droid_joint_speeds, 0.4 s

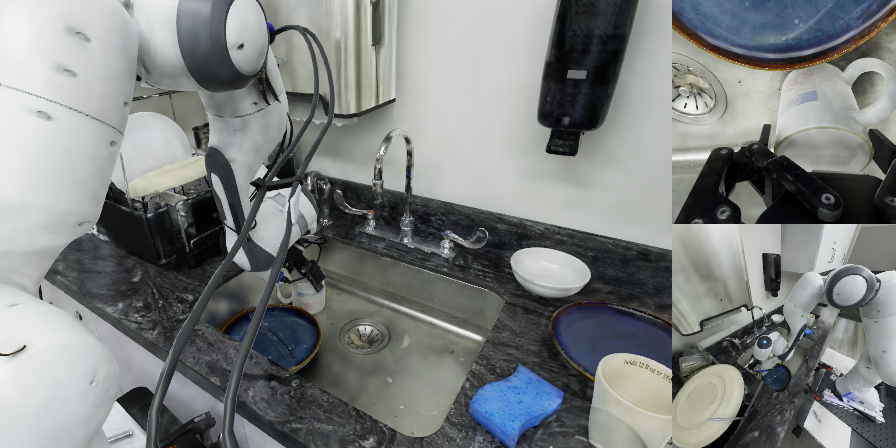R joints 12 35 7 -120 -71 167 88, 572 228 -70, 37 -4 -93, 9 100 0, 88. Camera 10 -362 502, 67 58 -46, 64 -77 -4

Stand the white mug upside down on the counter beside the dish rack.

[0.00, 0.03, -0.01, 0.03, 0.00, 0.01, 0.00, 0.00]
